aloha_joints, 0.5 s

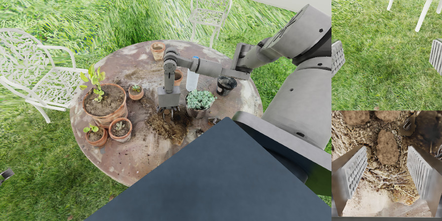R joints -71 66 67 -109 45 101 79, 403 -323 82, 1 -1 -100, -50 -86 0, 43. L joints 75 104 -95 -78 10 43 -19, 602 449 41, 73 2 -68, 2 -100 -1, 81. Torso joints 154. Base. Head -36 54. Camera 47 -36 777, 46 -35 -82, -59 -81 1
[1.302, 1.810, -1.660, -1.362, 0.179, 0.754, -0.330, 1.00, -1.235, 1.149, 1.171, -1.900, 0.789, 1.767, 1.380, 0.53, 0.154, 0.000, 0.000, 0.000, -0.621, 0.949]

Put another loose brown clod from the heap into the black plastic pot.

[1.302, 1.810, -1.660, -1.362, 0.179, 0.754, -0.330, 1.00, -1.238, 1.149, 1.131, -1.863, 0.777, 1.713, 1.378, 0.55, 0.154, 0.000, 0.000, 0.000, -0.619, 0.948]
